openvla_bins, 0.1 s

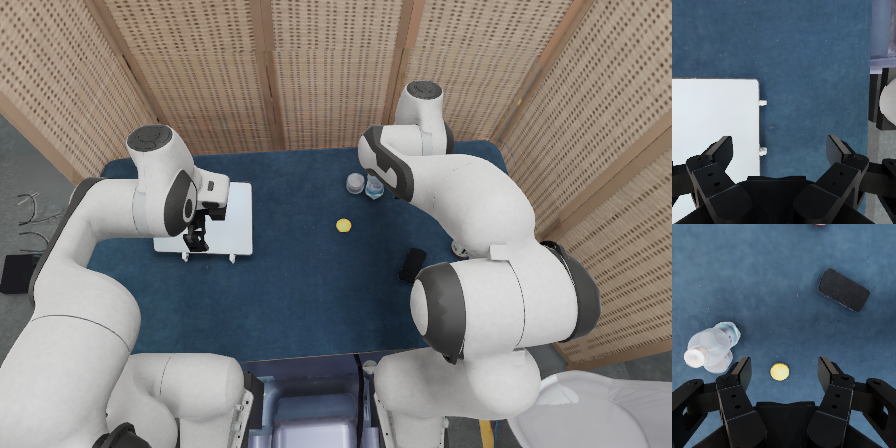R 161 -106 1063, -3 47 88, 2 88 -47, 62. L -297 14 923, -1 46 89, 0 89 -46, 85. Camera 1149, 2 -46 -89

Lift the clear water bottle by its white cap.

126 120 136 128 127 127 186 128 128 128 128 128 128 255
